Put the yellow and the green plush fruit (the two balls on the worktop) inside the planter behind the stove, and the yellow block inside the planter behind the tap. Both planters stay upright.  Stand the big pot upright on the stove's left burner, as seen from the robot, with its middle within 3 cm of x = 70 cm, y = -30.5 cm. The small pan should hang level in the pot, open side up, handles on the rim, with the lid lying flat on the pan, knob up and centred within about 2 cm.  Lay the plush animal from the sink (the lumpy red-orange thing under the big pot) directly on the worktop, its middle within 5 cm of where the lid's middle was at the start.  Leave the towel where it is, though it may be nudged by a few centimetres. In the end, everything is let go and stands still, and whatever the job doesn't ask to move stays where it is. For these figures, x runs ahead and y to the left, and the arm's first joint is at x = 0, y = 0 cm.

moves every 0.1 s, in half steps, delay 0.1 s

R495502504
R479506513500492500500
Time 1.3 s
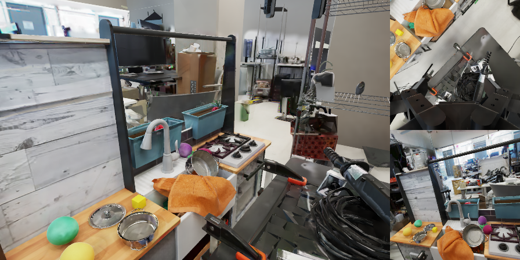C519 R549484367499600501599501511085

R456514527500484500500
R424526544500472500500
R388542558500462500500
R353562565500450500500
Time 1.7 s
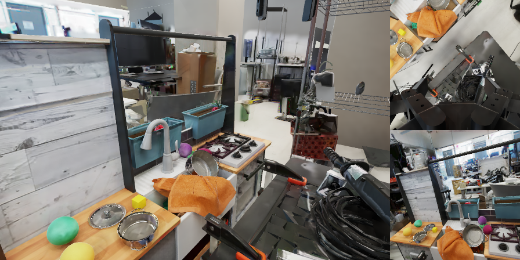C519 R544486370499600501599501517085

R316586567499442498500
R282614559499432498500
R322596542499446498500
R302622525499442498500
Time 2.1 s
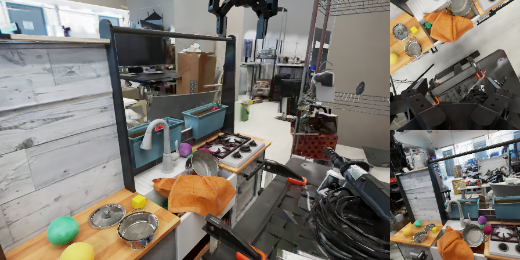C519 R524494378499600501592501538085

R283648506500436500500
R325626499500450500500
R299658478500442500500
R284688451499436498500
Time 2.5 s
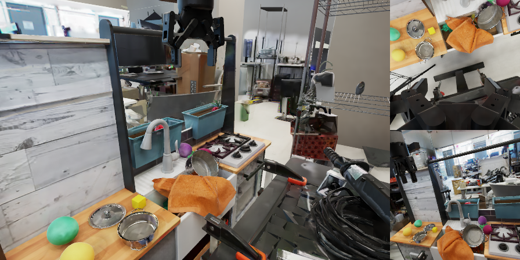C519 R500509381499600501580500559085

R326658452499448498500
R311690425499442498500
R364644439499458498500
R351676412499450498500
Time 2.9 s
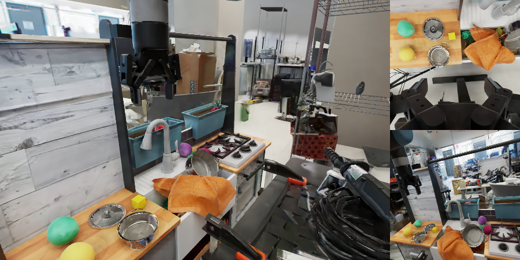C519 R477529375499600500564500576085

R345706387499444498500
R377672401500454500500
R377696381500450500500
R387704367500450500500
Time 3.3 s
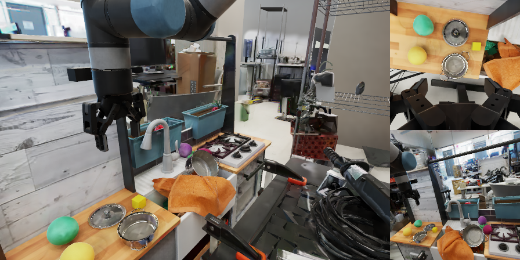C519 R460550364500600500547500588085

R416664391499462498500
R424668384499460498500
R437660386499464498500
R448648393499466498500
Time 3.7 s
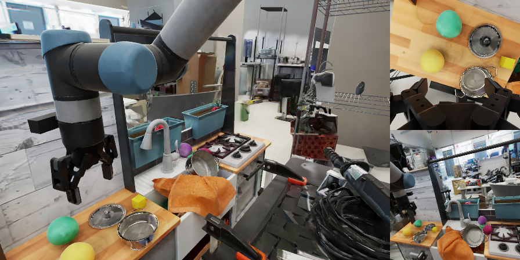C519 R448571351500600500531500595085

R462620411499474498500
R478582438500482500500
R489550461500488500500
R495528478500494500500
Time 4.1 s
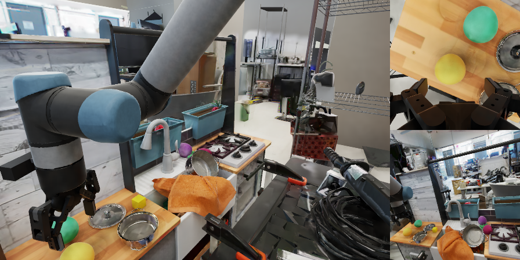C519 R443586340500600500520500598085

R501516489
R502510493
R503508495
R503506497
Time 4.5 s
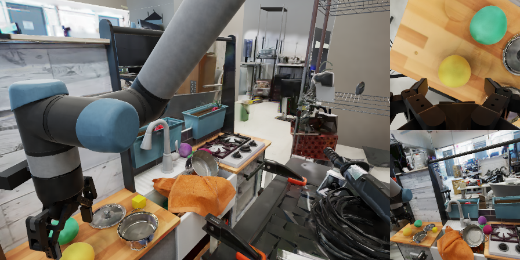C519 R442588338499600500518500598085

R503504497
R502504499
hold
hold
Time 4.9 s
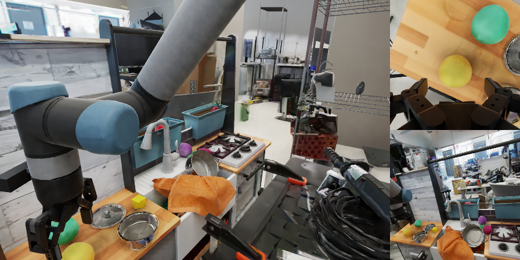C519 R442588338500600500518500598085

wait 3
R498508501
R496518499
R494528500
R489534499
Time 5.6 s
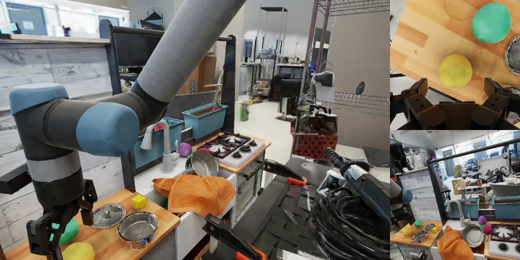C519 R442590338500600500518500598085

R489538499
R489540499
R492542501
R494542500
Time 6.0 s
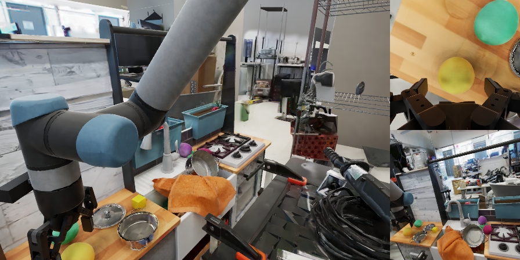C519 R442594338500600500518500598085

R496542499
R496542499
R496532499
R496522501
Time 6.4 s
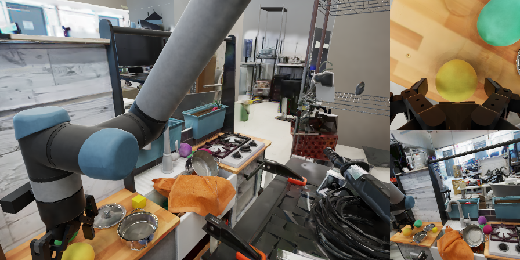C519 R442599338500600500518500598085

R496514501
R496508501
R496504501500500500460
R496502501500500500460
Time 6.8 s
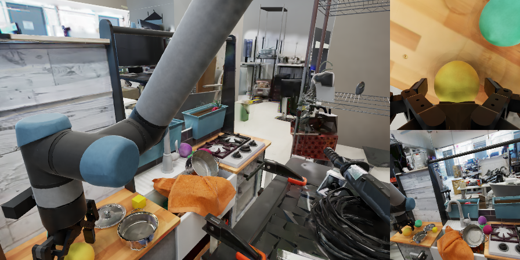C519 R442602338500600500518500598085

R496500501500500500460
R496500501
R498500501500500500460
R498500501500500500460
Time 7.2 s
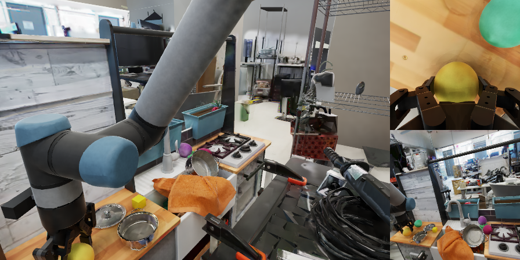C519 R441602338500600500518500598056

R500490500500500500460
R500480500500500500460
R500472500500500500460
R500462500
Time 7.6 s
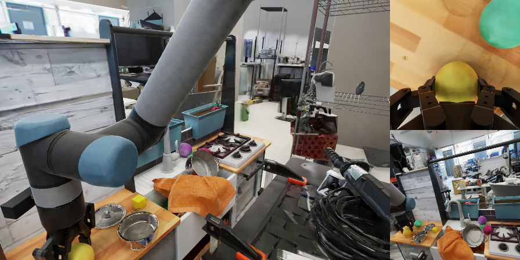C519 R441602338500600500518500598054

R500458500
R500456500
R500454500
R500454500
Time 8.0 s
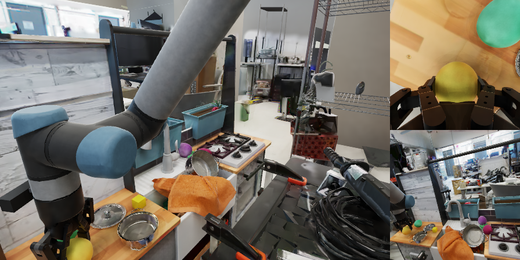C519 R441598338501600500518500598054

R500452500
R500452500
R500462500
R500472500
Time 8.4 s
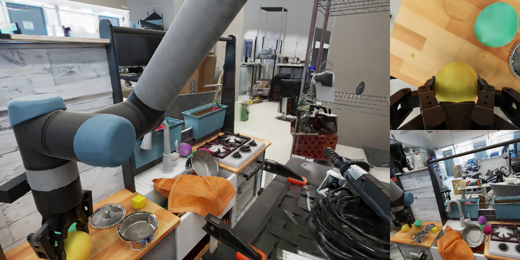C519 R441593338501600500518500598054

R500480500
R500486500
R500490500
R500494500
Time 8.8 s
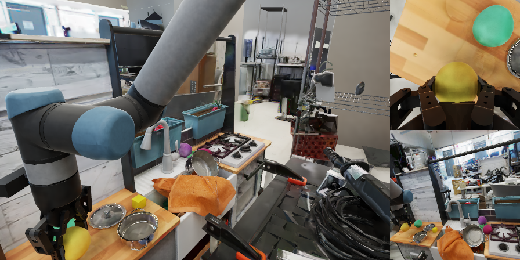C519 R441591338500600500518500598054

hold
hold
hold
hold
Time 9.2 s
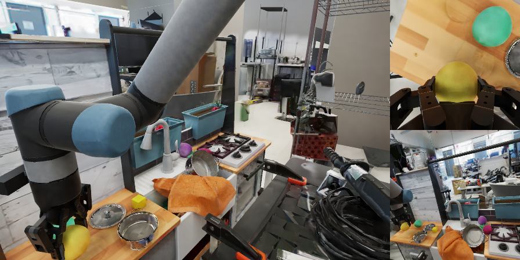C519 R441590338500600500518500598054

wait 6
R507488521499500503490
R527450577498502507490
R561396655496502514490
R608340732497504522490
R598358703496504520490
R579392651499502515490
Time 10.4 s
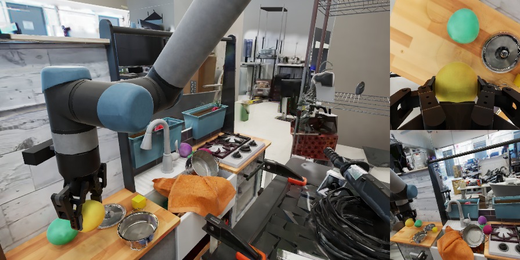C519 R447580353496600498519502598054

R611372672500504519490
R653348696504504524490
R637368668505504522490
R667356675508504525490
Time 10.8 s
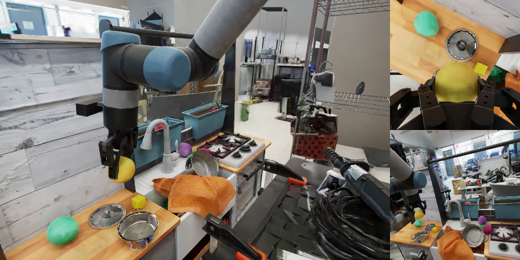C519 R460565375488599498520504598054

R627396623508502516490
R632400614508502516490
R612418590509502514490
R584440563506502511490
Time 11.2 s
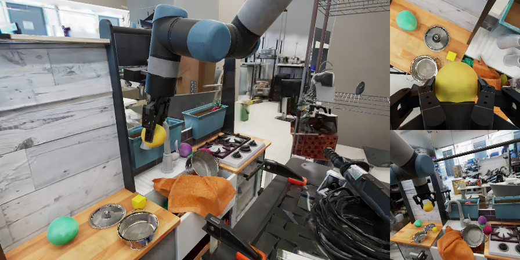C519 R477551393480598501520503598054

R555460541504502507490
R530476522
R516486511
R508490506
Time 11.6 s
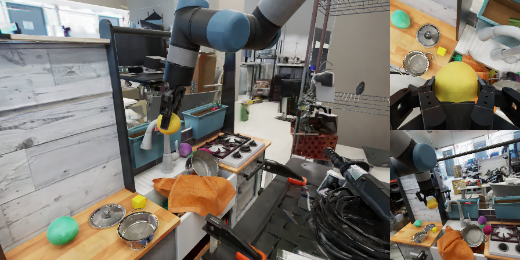C519 R485546399477597503521502598054

R505492503
R503494501
hold
hold
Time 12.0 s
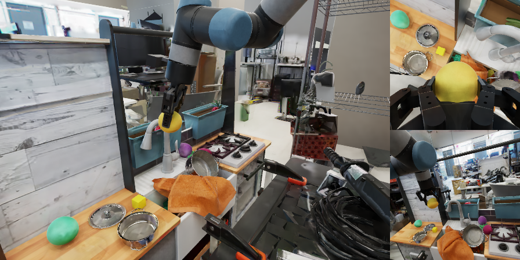C519 R485545399476597503521502598054

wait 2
R497502516
R491502562503500503490
R485502633507500508490
R485506718511502513490
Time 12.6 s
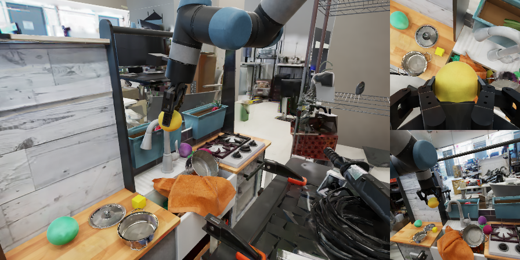C519 R485544402476597504521501598054

R497512800516502516490
R502512756515502514490
R526518803520502515490
R526516725514502510490
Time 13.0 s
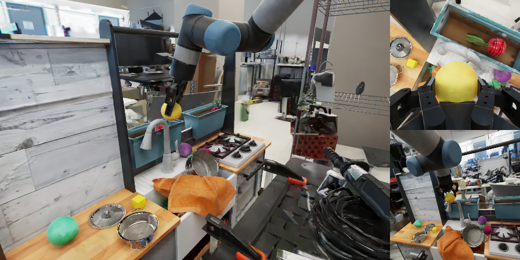C519 R484545431470595509522497598054

R553524775519502513490
R546522710513502508490
R578530763518502511490
R566526701515502508490
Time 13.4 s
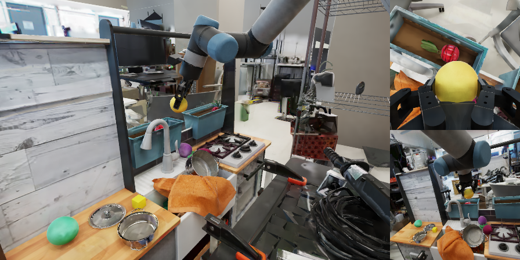C519 R488546461465592516523492597054

R599536743520502508490
R580530684515502506490
R608536713519502506490
R627540719521504506490
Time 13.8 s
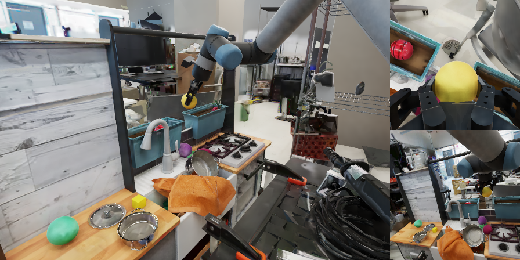C519 R498549487462590523524486596054

R604536676516502505490
R606536663516502503490
R587530623513502502490
R562524585509502501490
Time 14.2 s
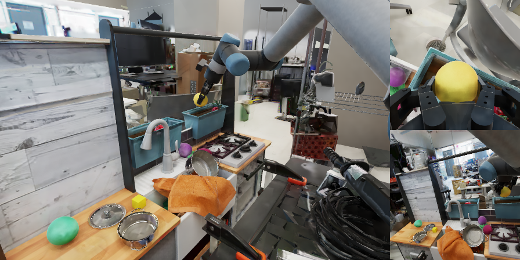C519 R511553510461587530526479594054

R540518552
R522514529
R511510513
R504510507
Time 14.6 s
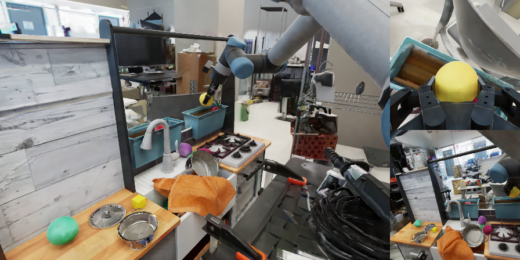C519 R517554518461586533526476593054

R501508504
R501508502
R500506500
hold
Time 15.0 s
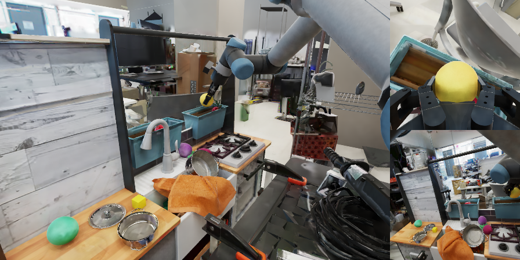C519 R517555519461586533527476593054

hold
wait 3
R496508501
R491516505
R490526508
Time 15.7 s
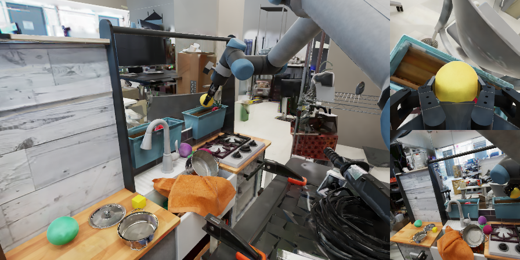C519 R517555519461586533527476593054

R487532511
R488534508
R489536506
R491538505
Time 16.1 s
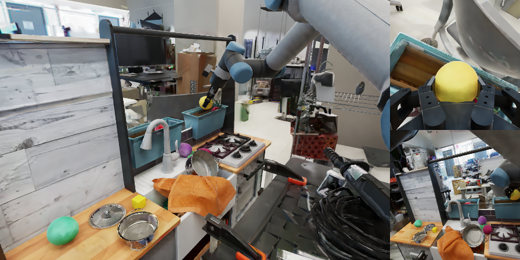C519 R516559520461586533527476593054

R492540502
R494532502
R496524501
R496516501500500500518
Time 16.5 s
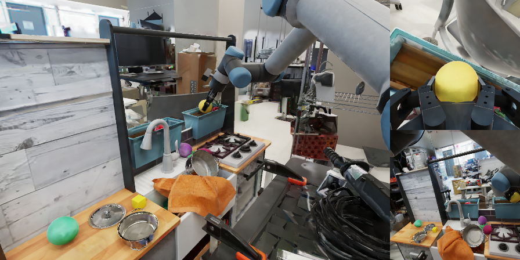C519 R516563520461586533527476593054

R496510501500500500518
R496504499500500500518
R497502499500500500518
R503490495500500500517
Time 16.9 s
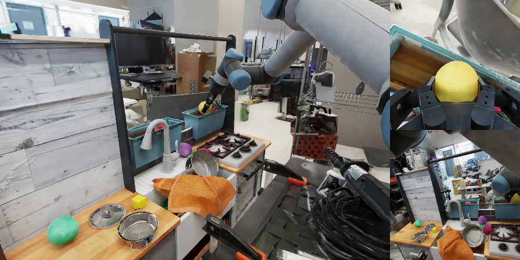C519 R516565520460586533526476593062

R508478491
R513470487
R517460486
R518454486
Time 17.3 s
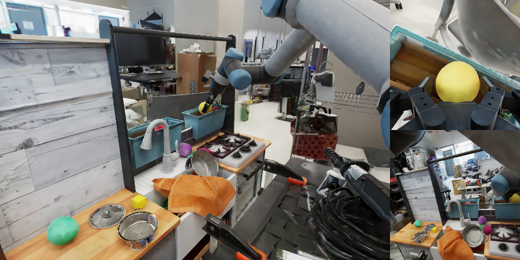C519 R516564519461586533526476594072

R520452485
R522450484
R522450484
R522448484500500500510
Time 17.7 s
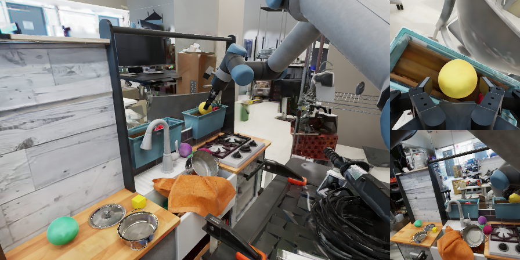C519 R518560517461586533526476594072

R522450484500500500510
R517458488500500500510
R514468491500500500510
R510478497
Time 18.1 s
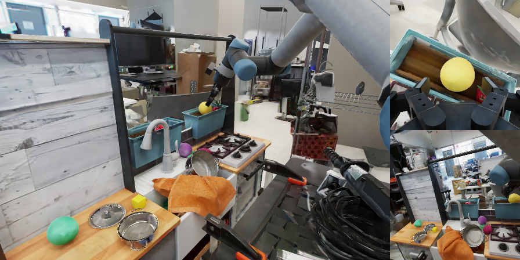C519 R520556516461586533526477594080

R508484498
R506486500
R504488501
R504490501
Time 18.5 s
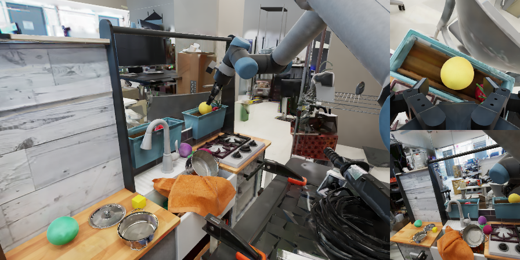C519 R521554515461586533526477594081

R502492499
R500496500
hold
hold
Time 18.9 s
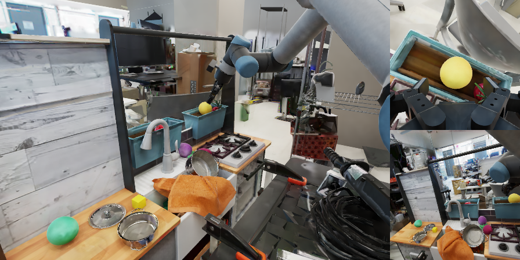C519 R521553515461586533526476594081

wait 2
R487502487
R452498450499498503500
R402494393495496504500
R351488322492496507500
R367490339491496505500
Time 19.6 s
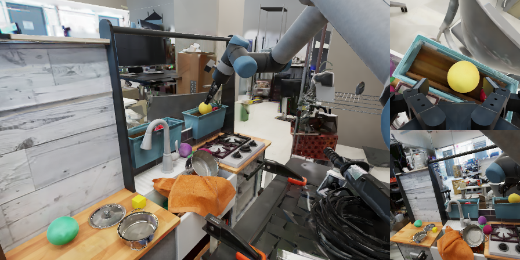C519 R516553510460586532526477594081

R340486283490496508500
R381490331491496505500
R361488268489494506500
R396490317491496505500
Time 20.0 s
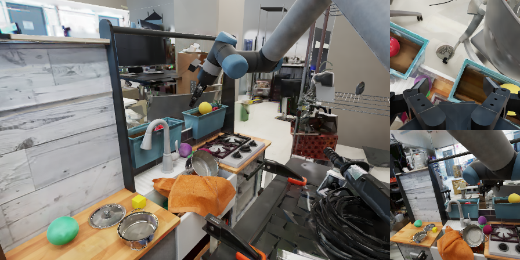C519 R499551487457586527525482595081

R379488247489494506500
R410490302491496505500
R401490238489494506500
R429492296491496505500
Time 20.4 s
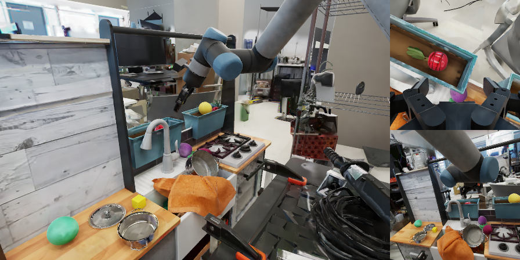C519 R485550461454586523523487596081

R430492241489496504500
R451494299490496503500
R455494260489496504500
R466494244489496504500
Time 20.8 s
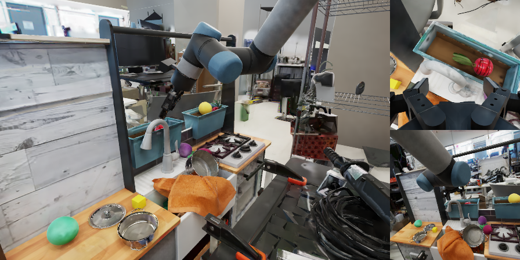C519 R477549434452586518522492597081

R476496293490496503500
R486496305490496503500
R494498348492496502500
R497498396
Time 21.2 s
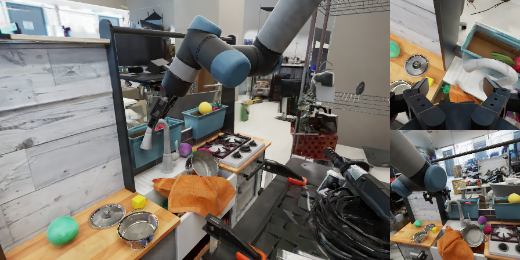C519 R473549407451586513520496598081

R499498433
R498500463
R500500481
R499500490
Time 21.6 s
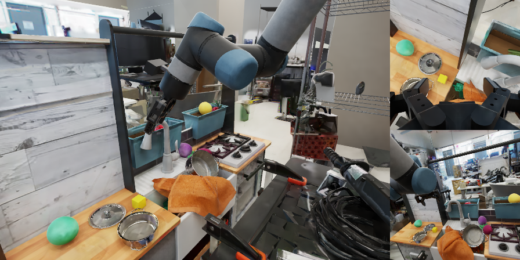C519 R473548397450586511519498598081

R498500494
hold
hold
hold
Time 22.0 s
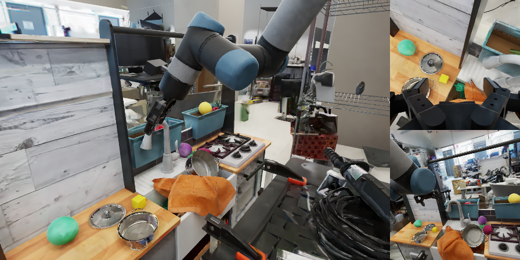C519 R473549396450586511519498598081

hold
R486508496
R447534480498500501500
R391572451494498500500
R335620413490498501500
R292664368486496502500
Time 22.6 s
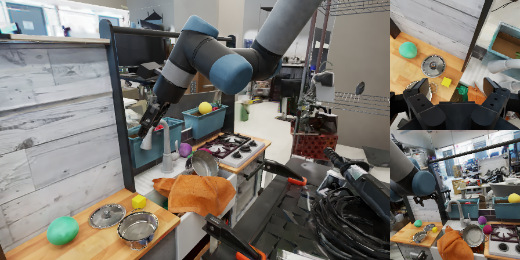C519 R467552394450586510519499598081

R327642384490496501500
R324666354488496502500
R377624387492496501500
R373642365490496501500
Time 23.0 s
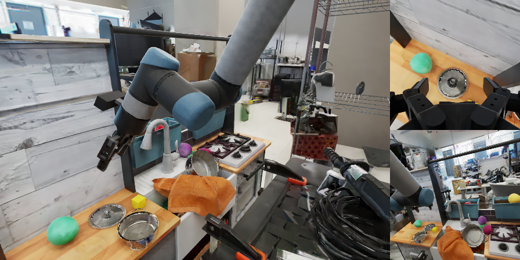C519 R445569379449586505517504598081

R386644357490496501500
R403630370492498501500
R432598402494498500500
R460564437
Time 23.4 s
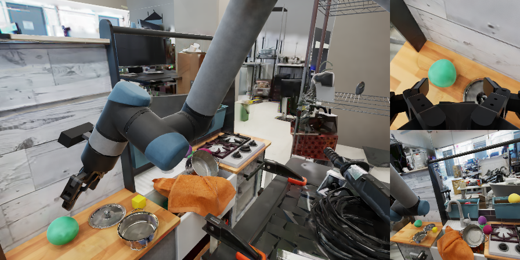C519 R431584363448585501515508598081

R481538466
R491522486
R496514495
R500510500
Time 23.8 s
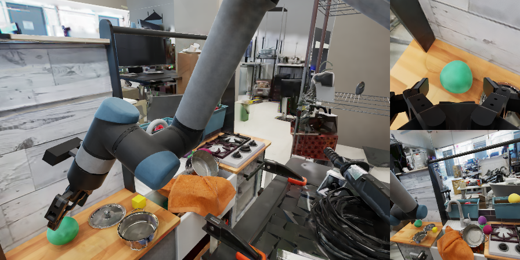C519 R427589357448585500515509598081

R500508500
R501506502
hold
hold
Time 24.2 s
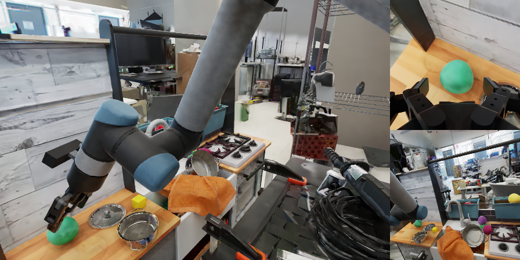C519 R427591357448586500515509598081

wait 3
R496506501
R492516501
R488524502
R485532501
